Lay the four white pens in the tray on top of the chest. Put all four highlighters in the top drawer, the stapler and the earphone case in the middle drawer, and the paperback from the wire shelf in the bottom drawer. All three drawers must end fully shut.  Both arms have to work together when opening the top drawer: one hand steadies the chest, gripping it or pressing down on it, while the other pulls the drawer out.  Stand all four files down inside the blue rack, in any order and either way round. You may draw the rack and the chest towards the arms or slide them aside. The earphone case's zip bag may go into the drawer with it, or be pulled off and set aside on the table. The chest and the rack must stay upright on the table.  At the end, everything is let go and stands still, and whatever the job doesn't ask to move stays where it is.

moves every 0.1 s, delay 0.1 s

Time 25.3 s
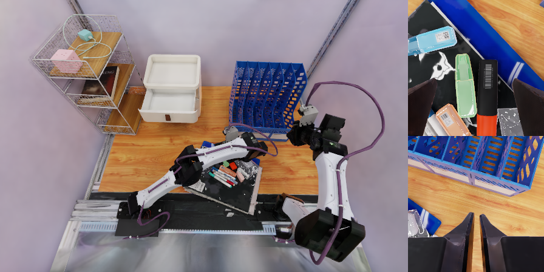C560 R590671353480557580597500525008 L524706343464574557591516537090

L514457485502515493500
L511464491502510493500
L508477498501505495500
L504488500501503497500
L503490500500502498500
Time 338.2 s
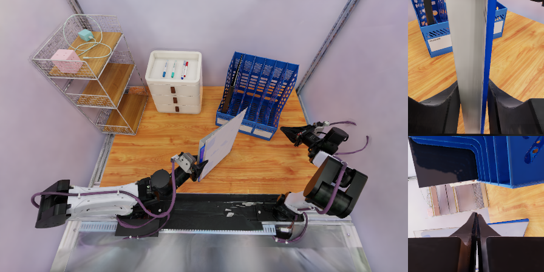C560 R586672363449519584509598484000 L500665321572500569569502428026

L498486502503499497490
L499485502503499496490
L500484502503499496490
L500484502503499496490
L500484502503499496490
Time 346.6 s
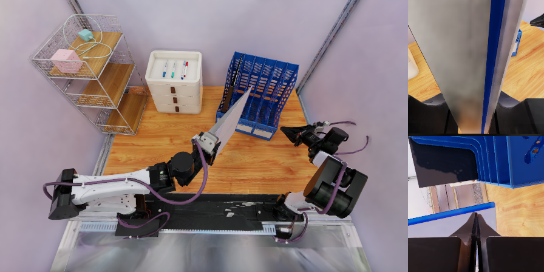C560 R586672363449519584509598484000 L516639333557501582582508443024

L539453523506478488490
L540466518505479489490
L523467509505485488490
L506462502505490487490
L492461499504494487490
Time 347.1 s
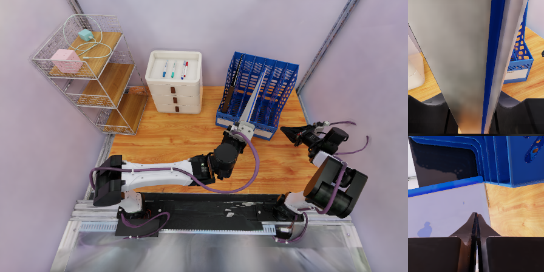C560 R586672363449519584509598484000 L532638340541499591591513460024

L490461499503495487490
L492461499503496487490
L493461498504497487490
L495463497504499488490
L496470496503500490490
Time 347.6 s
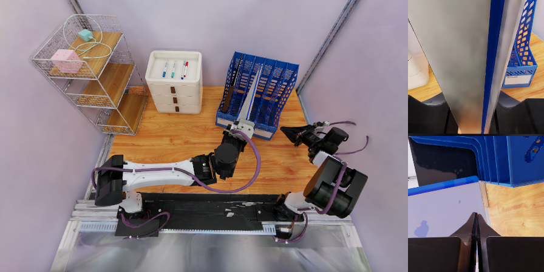C560 R586672363449519584509598484000 L531635341535496593593510465024

L497480496502501493490
L497487496501501496490
L497492498
L498496499
hold
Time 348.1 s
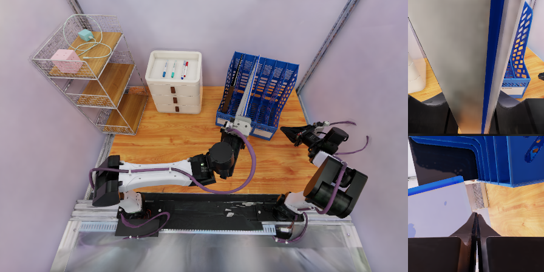C560 R586672363449519584509598484000 L530628340534491594594503466024

L502503500
L502504500
L502504500
L502504500
L502504500
L502504500
L502504500
L502504500
L508500512503502499490
L514495524506502497490
L519495537508502496490
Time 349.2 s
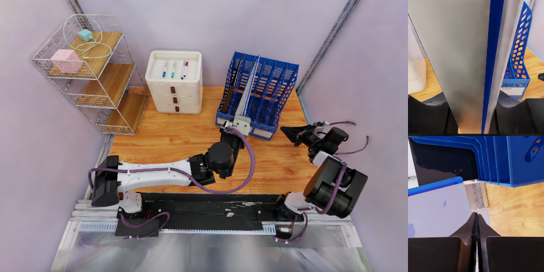C560 R586672363449519584509598484000 L530627341535490593594503465024

L522497547509501496490
L522500549509501497490
L523500546510502497490
L524497544510503496490
L523494543511504495490
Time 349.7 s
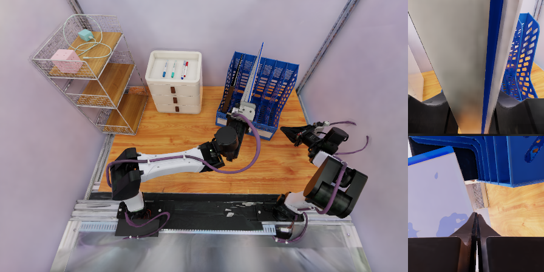C560 R586672363449519584509598484000 L537629359534483593594505466024

L522494544511504495490
L521494545511503495490
L521496545509502496490
L520499544507502497490
L518499540506502496490
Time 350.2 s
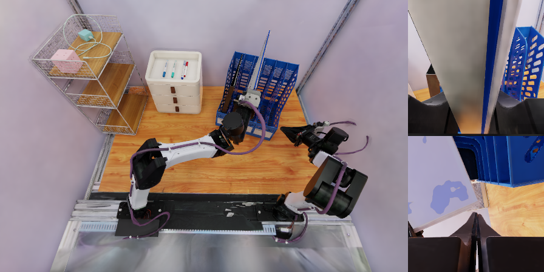C560 R586672363449519584509598484000 L544629375534476591594505466024

L515500538505502496490
L509509528504502496490
L505520518503502496490
L503533510502502497490
L504540506501502496490
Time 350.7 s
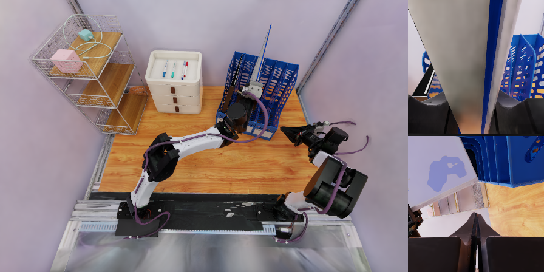C560 R586672363449519584509598484000 L547631386533472590594505467024

L505552507498503499490
L505560509495502501490
L506563514491502504490
L506564518486501506490
L507567521483501508490
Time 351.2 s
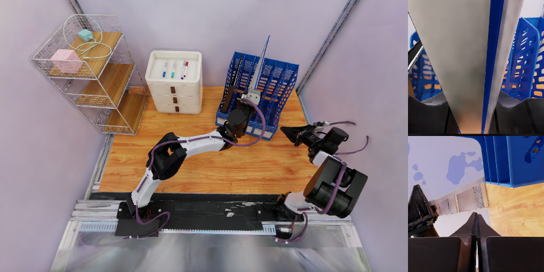C560 R586672363449519584509598484000 L549645388535476591594504465024

L508569523480501510490
L509565523480501510490
L509560523480501509490
L507549518485500506490
L505538514490500503490
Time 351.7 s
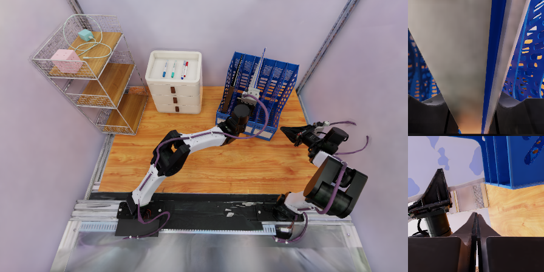C560 R586672363449519584509598484000 L551659396536495593593505464024

L502531510493499500490
L500527509495499499490
L499520508497498499490
L498514507498498498490
L497512507499498498490
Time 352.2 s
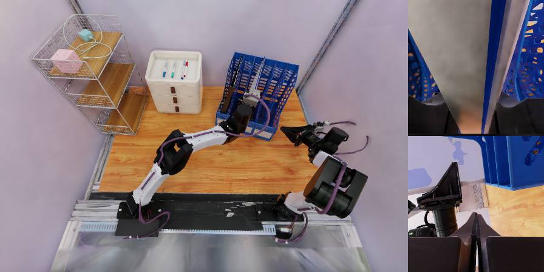C560 R586672363449519584509598484000 L553666397538503593592505462024

L497512507499498498490
L497512507499498498490
L497512507499498498490
L497512506
L497512505
L498512504
L498512502
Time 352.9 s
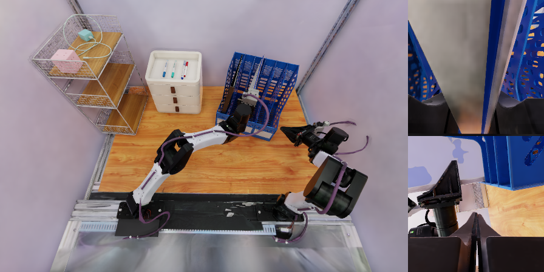C560 R586672363449519584509598484000 L553666398537501593593502463024

L498512501498499503490
L499511500498499503490
L499511499498499504490
L499511499498499504490
L499511499498500504490
L499511499498500503490
L499511499498500503490
L499511499498500503490
L499510499498500503490
L499510499498500503490
L499510499498500503490
L499510499498500503490
L499510499498500503490
L499510499498500503490
L499510499498500503490
L499510499498500503490
L499510499498500503490
L499509499498500503490
L499509499498500503490
L499509499498500503490
L499505499498499503516
L499501500499499502516
